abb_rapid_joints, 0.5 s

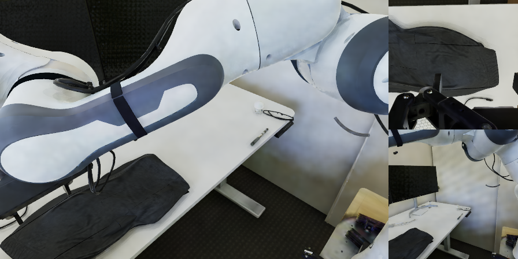R joints 24 34 25 -76 -22 112 55, 564 483 280, 13 -1 -99, 2 100 0, 88. Camera 126 520 720, 54 -58 -61, -73 -68 0
MoveAbsJ [24.0,33.8,25.2,-76.2,-21.9,112.2,54.6], vmax, fine, tool0;
g_MoveTo 88.3;

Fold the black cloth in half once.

Stop;
